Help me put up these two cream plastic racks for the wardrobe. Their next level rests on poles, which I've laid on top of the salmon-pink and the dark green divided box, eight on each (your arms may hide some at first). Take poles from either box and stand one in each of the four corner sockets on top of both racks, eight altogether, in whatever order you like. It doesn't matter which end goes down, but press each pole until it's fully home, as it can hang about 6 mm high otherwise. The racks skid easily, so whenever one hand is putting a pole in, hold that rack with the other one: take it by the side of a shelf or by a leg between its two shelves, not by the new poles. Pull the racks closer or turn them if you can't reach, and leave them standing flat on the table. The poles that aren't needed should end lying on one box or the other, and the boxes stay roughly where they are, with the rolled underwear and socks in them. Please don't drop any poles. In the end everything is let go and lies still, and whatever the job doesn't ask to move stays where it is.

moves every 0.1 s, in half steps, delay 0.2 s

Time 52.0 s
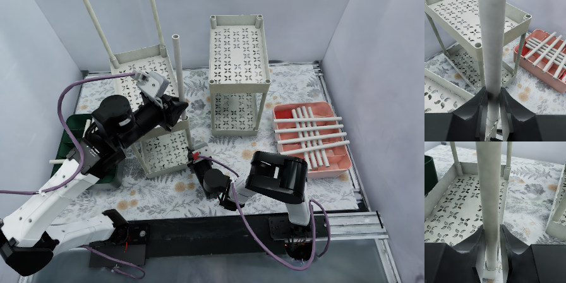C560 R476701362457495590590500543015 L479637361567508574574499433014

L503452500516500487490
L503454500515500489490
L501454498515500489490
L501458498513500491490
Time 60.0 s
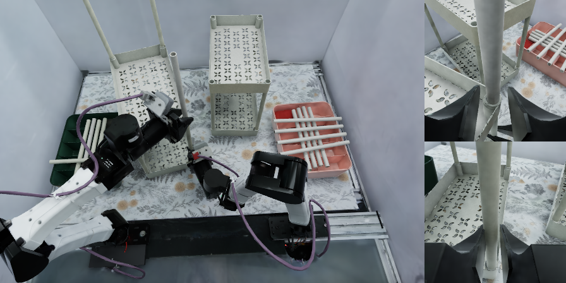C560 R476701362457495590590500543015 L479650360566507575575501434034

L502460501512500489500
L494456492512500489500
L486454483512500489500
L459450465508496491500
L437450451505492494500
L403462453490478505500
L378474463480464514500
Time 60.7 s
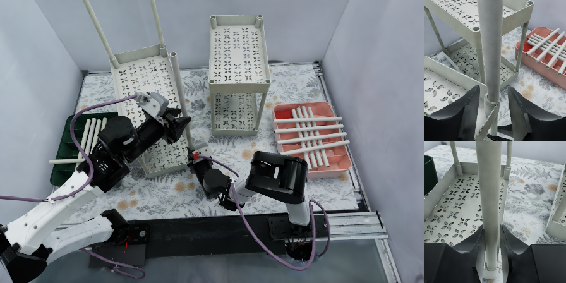C560 R476701362457495590590500543015 L475646356566502575575501434035

L361482483466448521500
L349496494458436524500
R496502510 L354516498449432522500
R493500520500502500490 L357532500443428523500
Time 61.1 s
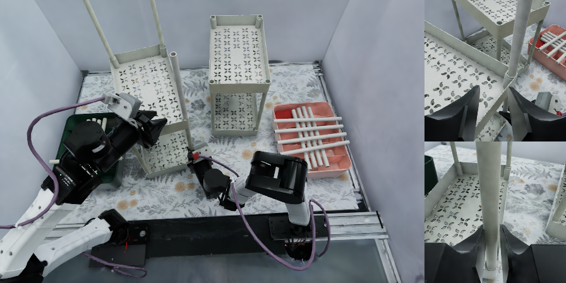C560 R476701362457495590590500543015 L458637351551511585586500449035

R488500535500504500490 L365542497440428517500
R485500548 L372540492441428513500
R484500558500506500490 L380540486445428505500
R487500560498506499490 L387538481448426502500
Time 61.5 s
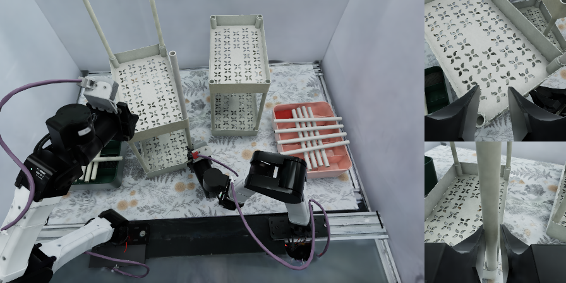C560 R475701364458494590591501542015 L439640353518538591598499481035

R487498560498506499490 L396542479450426497500
R487498560498508499490 L404544480453426494500
R487498560500508500490 L412550479455426488500
R490498560500508500490 L420550479458426485500
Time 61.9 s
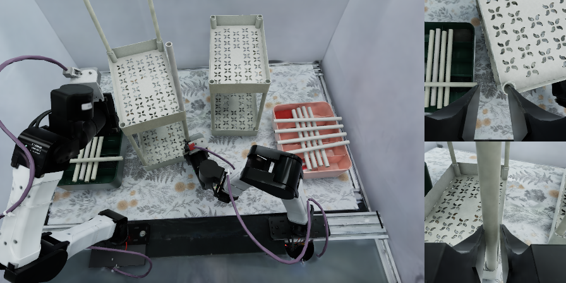C560 R472701372459495591591500541015 L424646354488561579599500516035

R492498562500508500490 L430554480462426480500
R492496562500508500490 L438552480466424478500
R490496563500510500490 L445558481468424475500
R492496562500510500490 L452562485471424472500
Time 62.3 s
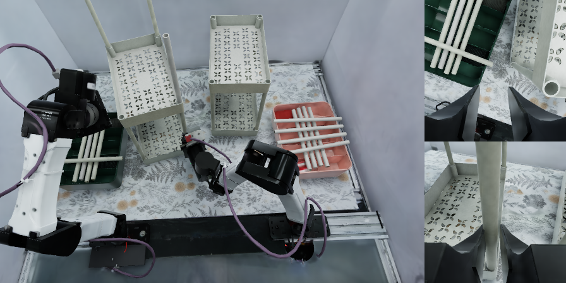C560 R470701380462494592592501539014 L412658353467580550584501554035

R493496563500508500490 L461566487475426468500
R493496563500508500490 L468570488478426465500
R495494564500508500490 L474580491477426462500
R493494563500508500490 L478586492480426459500
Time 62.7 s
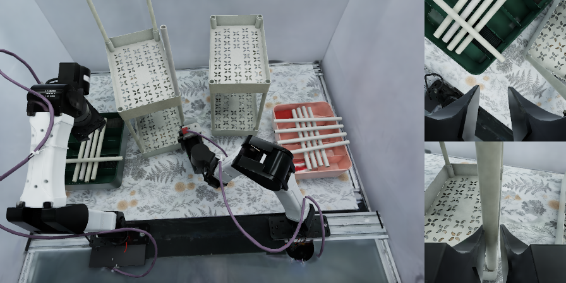C560 R468701386464494593593501536014 L405666353464589529563500578035

R496494557500508500490 L481590494483426456500
R497494553500508500490 L483590496488428455500
R500494540500508500490 L485588505495432456500
R504494530500506500490 L487590512500436457500
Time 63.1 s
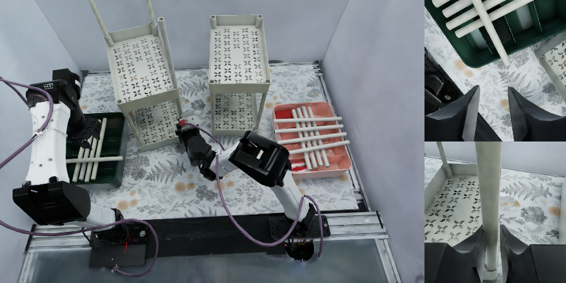C560 R466701393465495594594501535014 L400681351476597505530502595035

R507494522 L493584518504448464500
R507494519 L494580519505458470500
R507494519 L500560518507472480500
R507494519 L500544518507482485500
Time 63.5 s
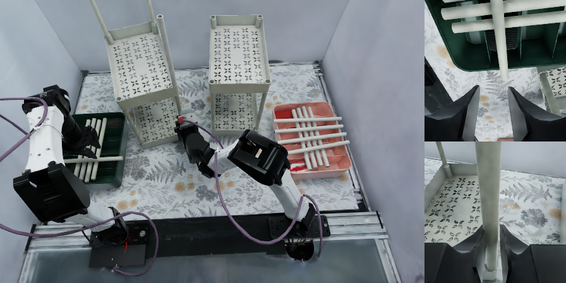C560 R466701394466495594594500534014 L397695350494600498503503600035

R508494518 L501524514507490492500
R510494516 L501510511504494495500
R509494513 L500504506501494496500
R508494512 L500502500500496497500
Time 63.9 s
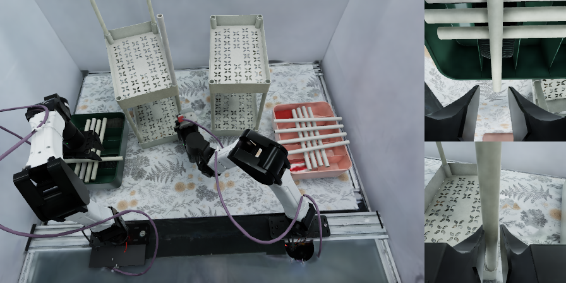C560 R466701395466495594594500534014 L397700353499600500497500600035

R508494509 L501502498498496496500
R506494508
R506494505
R506494502
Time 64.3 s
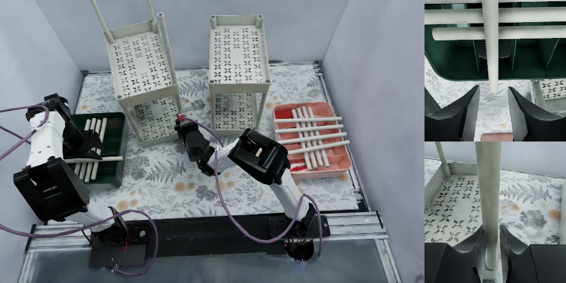C560 R466701396466495594594500534014 L397700353499600501496499600035

R506494502
R506494502
R506494502
R504494501
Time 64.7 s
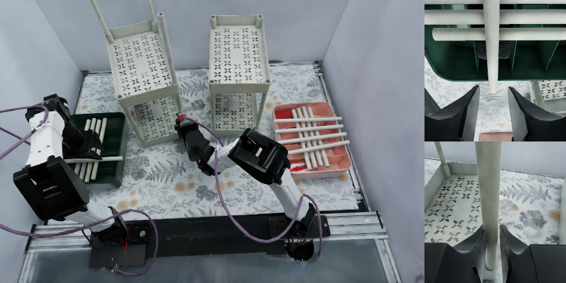C560 R466701396466495594594500534014 L397701353500600501495499600035

R506496502
R504496501
R504496501
R504496501
R504496501
R504496501
R504496501
R504496501
R503496500
R502496501
R500496500
R498496499
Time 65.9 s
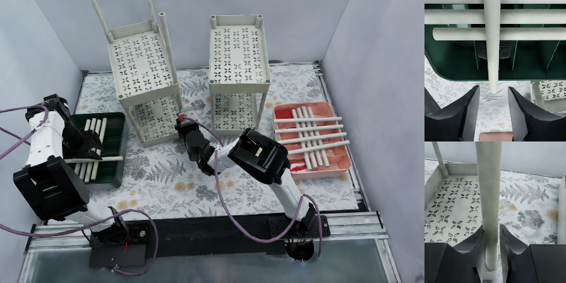C560 R467701396468495595595500532014 L397701353500600500495500600035

R498496499
R498496499 L503508500
R498496499 L507518501
L510536501
R500496500 L511552502
R500496500 L508550507
R498496499 L502542513507500504500
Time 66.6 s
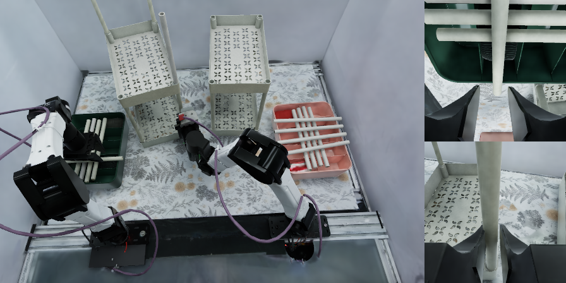C560 R467701396468495595595500532014 L398705351501600497494503600035

L500534518509500505500
L501534517507502504500
L501532517507502504500
L504532514506502502500
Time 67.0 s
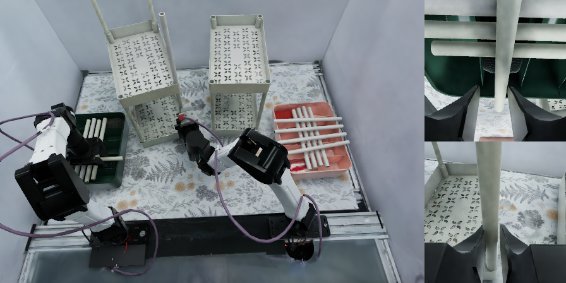C560 R467701396468495595595500532014 L398710351501600498493502600035

L502524513
L504516511
L504504511
L505498510
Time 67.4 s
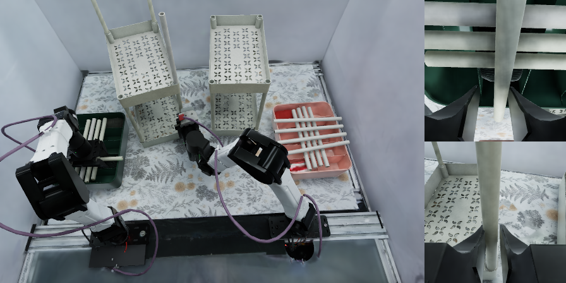C560 R467701396468495595595500532014 L398713351501600498493502600035

L505498507503502500466
L505498510504502501466
L505498510504502501478
L503498508503502503487
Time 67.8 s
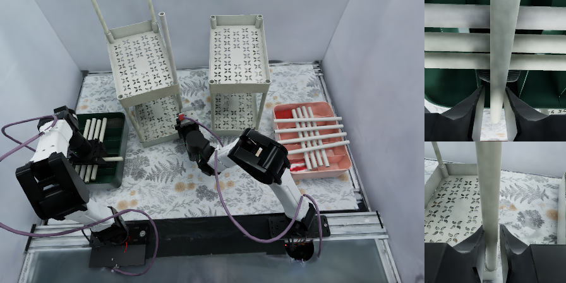C560 R467701396468495595595500532014 L398713352501600499493501600014

L503498508503502503487
L503498508503502503487
L502498510
L499498507
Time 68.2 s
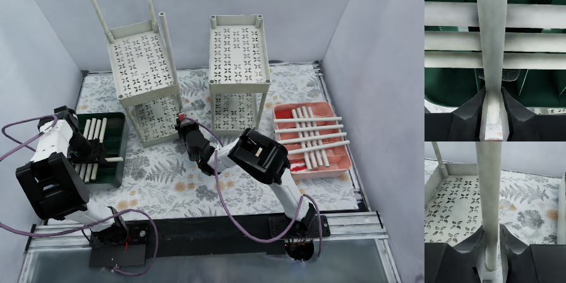C560 R467701396468495595595500532014 L399713352501600499493501600014

L498498506
L496498505
L497498503
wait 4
L500486500
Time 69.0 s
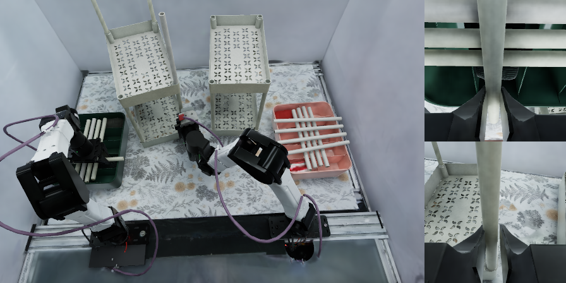C560 R467701396468495595595500532014 L399713352501600500494500600014

L500474500
L503444500502504507490
L508422497498506511490
L515398489498518524490
L517384483495528533490
L512388476495542543490
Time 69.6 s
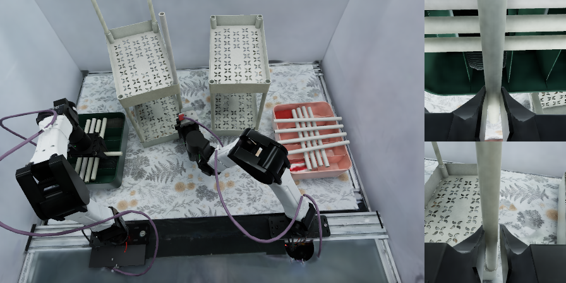C560 R467701396468495595595500532014 L400701357493600505500495600014

L502394473495550549490
L494404471497556553490
L485406471500560555490
L480406477506562558490
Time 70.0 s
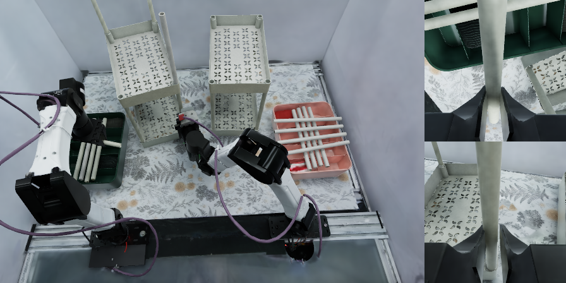C560 R467701396468495595595500532014 L403686358477596512522493597014

L478404483511562557490
L477404490517562557490
L477402496523562557490
L482398506529562555490
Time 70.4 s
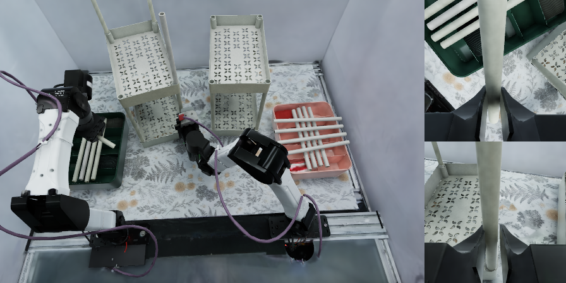C560 R467701396468495595595500532014 L404672355461587529552495586014

L484394515536564553490
L492392522543562551490
L498394527547562546490
L511398530550560543490
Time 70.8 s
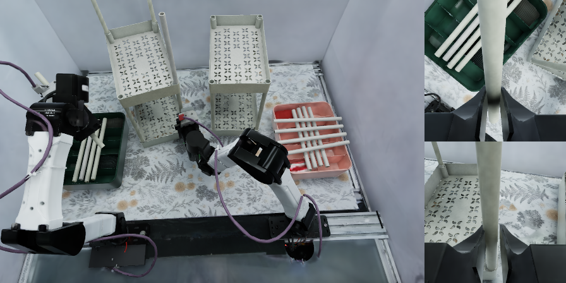C560 R467701396468495595595500532014 L404655354457568560579495562014

L520398535553560540490
L536396544555564534490
L543394548559566530490
L552390553563566525490
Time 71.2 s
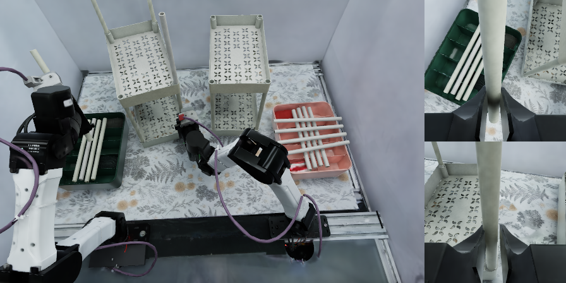C560 R467701396468495595595500532014 L406642354468544584593498537014

L556386554567566521490
L563388562566562515490
L570390571566560512490
L576414592555552510490
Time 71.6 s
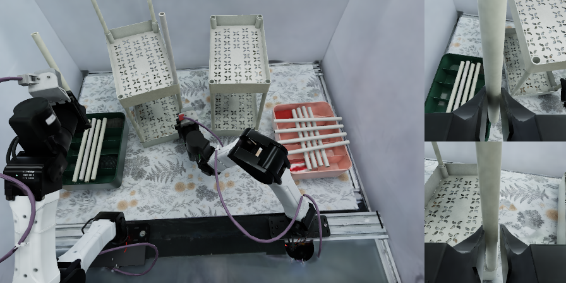C560 R467701396468495595595500532014 L411631357486521597599497514014

L574432604547542506490
L564460606534528506490
L556488601524520505490
L540506577517512504490
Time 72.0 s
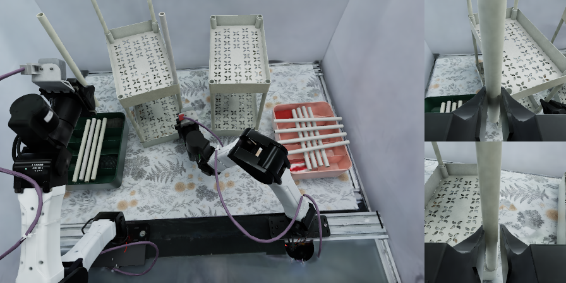C560 R467701396468495595595500532014 L422625371508504600600498492014

L525512556515504505490
L514506536515500505490
L507498525515500505490
L501492520513498503490
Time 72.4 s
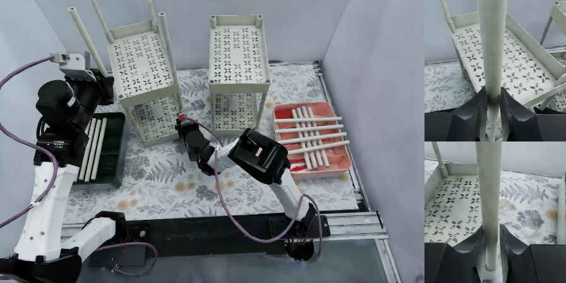C560 R467701396468495595595500532014 L427632379512506599599498488014

L498490517513498503490
L498486514511500502490
L500488513510500504490
L500486513510500504490
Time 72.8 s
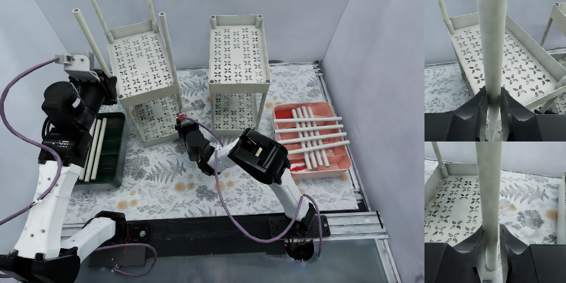C560 R467701396468495595595500532014 L427632380511504599599498489014

L500488513510500504490
L499488510510500504490
L499490507509500502490
L499490504
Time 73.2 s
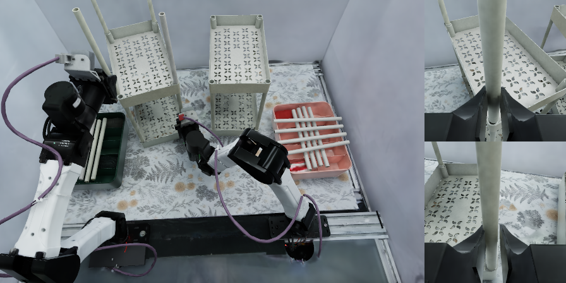C560 R467701396468495595595500532014 L427632381511502599599500489014

L499492502
hold
hold
L501504498
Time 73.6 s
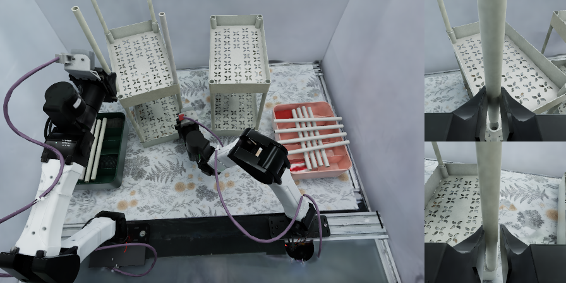C560 R467701396468495595595500532014 L427630382511499599599501489014

L501504498
L501504498
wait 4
L500508497496500499490
L500512497
L500524497
L500534497
L500536497
L500524497
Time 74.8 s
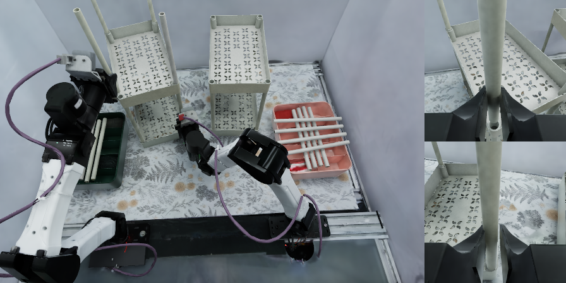C560 R467701396468495595595500532014 L427634382511502599599501489014

L500510497507500498490
L501506496507500498490
L500512497506500500490
L501514498
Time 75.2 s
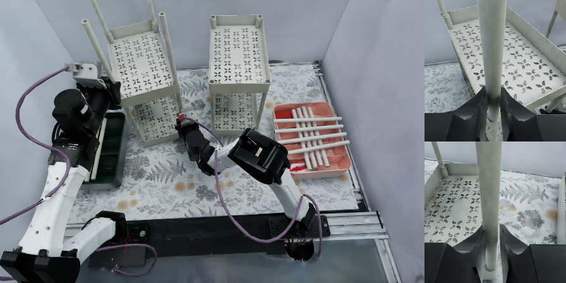C560 R467701396468495595595500532014 L427640382511504599599501489014

L500520497
L500518497
L498530499497500500490
L499540502489500501490
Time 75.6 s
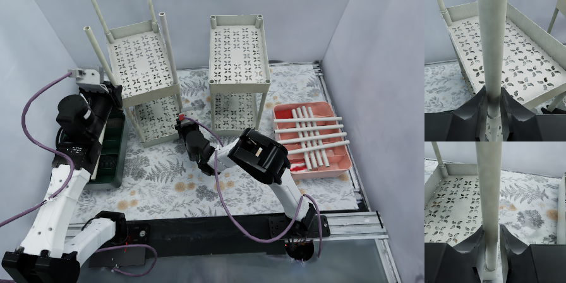C560 R467701396468495595595500532014 L427643381511500599599501489014

L500552500477500502490
L501564496469500502490
L500564497470500504490
L500558497475500502490
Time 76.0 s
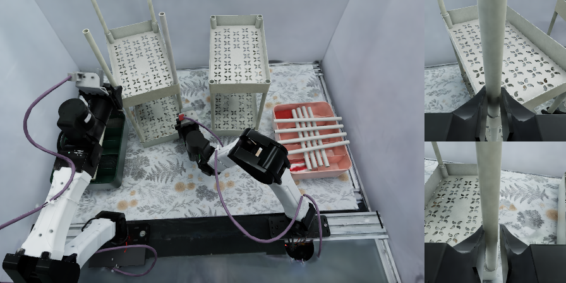C560 R467701396468495595595500532014 L427644381511500599599501489014

L498554496477500502490
L501554496477500502490
L501554496477500502490
L501554496477500502490
L498554496477500502490
L498552496477500502490
L500548494479500503490
L501546493480500501490
L501544493480500501490
L498544493480500501490
L497624482454500505490
L497702473428500507490
L494774442399500510490
L491838413370500512490
L489834409366500514490
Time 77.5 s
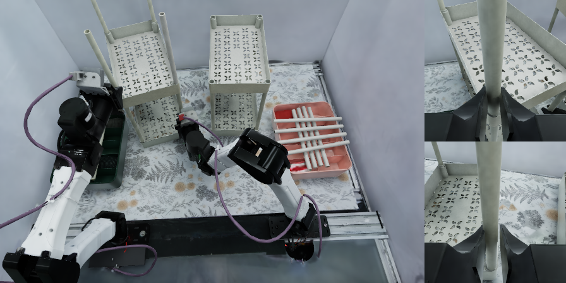C560 R467701396468495595595500532014 L427644381511501599599501489014

L490828404363500514490
L494756434395500512490
L497684463424500508490
L500608479454500505490
L500530494483500501490
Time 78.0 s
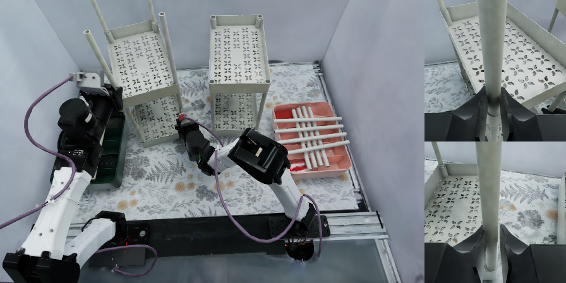C560 R467701396468495595595500532014 L427644381511501599599501489014

L498538496483500501490
L498540496483500501490
L500542494483500501490
L500542494483500501490
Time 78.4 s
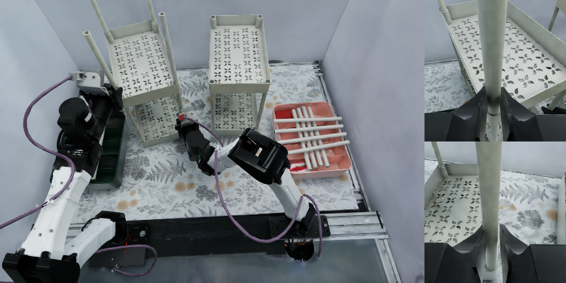C560 R467701396468495595595500532014 L427644381511502599599501489014

L500542494483500501490
L500542494483500501490
L500542494483500501490
L500542494483500501490
L500518497497500500490
L500494500510500498490
L500494500510500498521
L500502503506500500521
L502500501503500500520
L500474503511500499500
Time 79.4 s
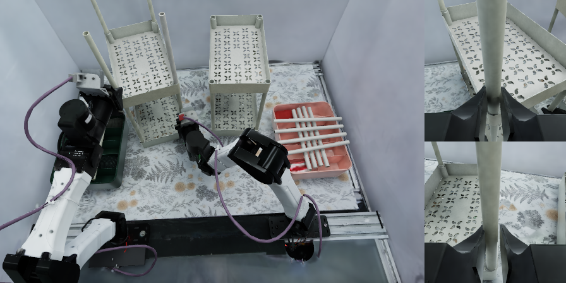C560 R467701396468495595595500532014 L427648381511504599599500489033

L500464500515500497500
L497464500515500497500
L500464500514500499500
R500500500500500500529 L500462487514500499500
R501500498500500500529 L498460475514500499500
R505504488498500499526 L496462446513500498500
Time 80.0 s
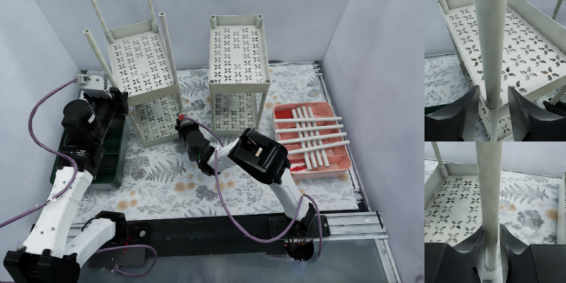C560 R467700397468494595595502532028 L427648381511505599599500489035

R507518474495498493500 L495470427508500499500
R519526448491498489500 L513502430503504500500
R530530423489500488500 L530530441498508499500
R556522414481506486493 L562572474494514500500
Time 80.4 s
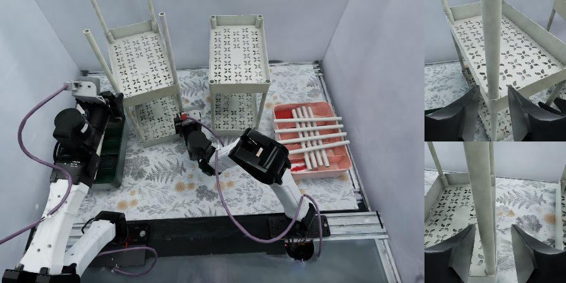C560 R471698395471492595596504529042 L428642370513495599599500487035

R576512415472514486493 L578596501494516500500
R606504436461524484494 L594604520500516500500
R623508453452532482500 L599590530508516497500
R628530462446534477500 L603572536515514495500
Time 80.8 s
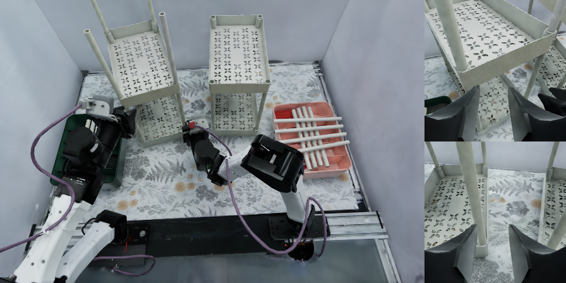C560 R482690384478498597597509522035 L442660368526503597597501474035

R631558465440534469500 L604560539518514492500
R637580467435536465500 L608552540520512489500
R639580467432536465500 L608544540525512487500
R645558464433540474500 L612540539524512484500
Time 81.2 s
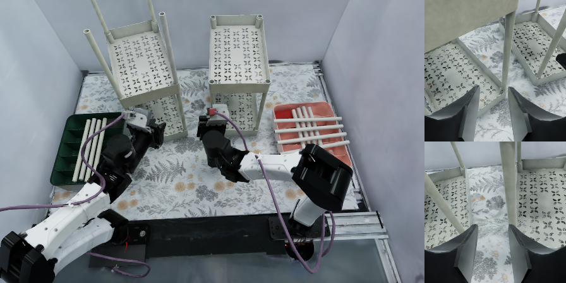C560 R497685381491513599599514507035 L458679372535508593593502464035

R654538459433546479500 L612534536526512483500
R667528454430552487500 L607520535528510480500
R676530449424556490500 L603514534528510480500
R677534445420560494500 L590494533528508480500
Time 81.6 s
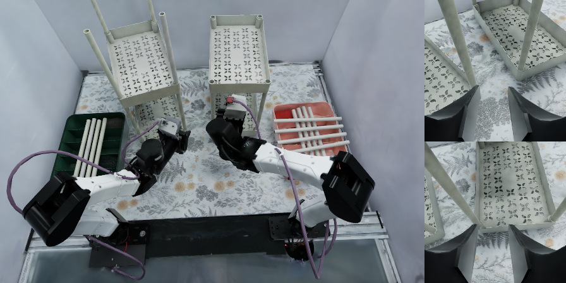C560 R514683380509533594598513486035 L476699376544510589590503456035

R674534439418562500500 L582472534528506477500
R658536436417562507500 L562454530527502478500
R639540437419558512500 L546456526521500481500
R612552444419554517500 L526458519517500486500
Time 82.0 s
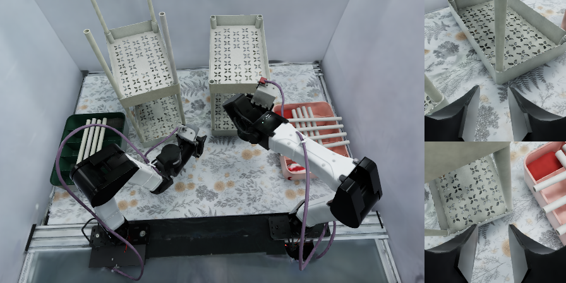C560 R538679381531556577587515453035 L488706379549504587587502451035

R594558452422552523500 L515462516515498489500
R578556462426552531500 L509468511512498492500
R564552468432552536500 L509472508510498495500
R551550478436552543500 L509474508508498494500
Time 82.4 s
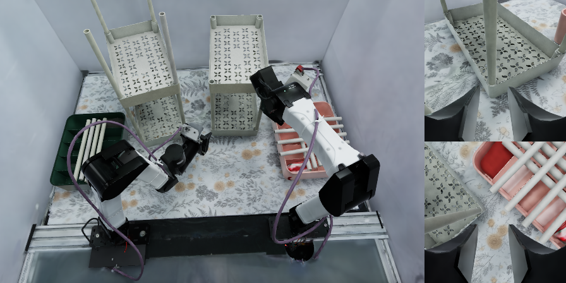C560 R555680383540576550567513427035 L490704381549499587587500451035

R541552483439552546500 L509476508507500495500
R532554491444552552500 L509478508507500495500
R524556494447554555500 L505486504
R514560493452550556500 L502496501
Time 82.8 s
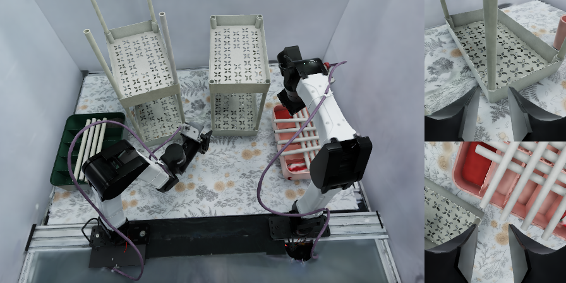C560 R566683389532590528541513410035 L491702382548495587588500452035

R505560494457548556500
R492568488461538551500
R486570485465532546500
R477566475469520536500
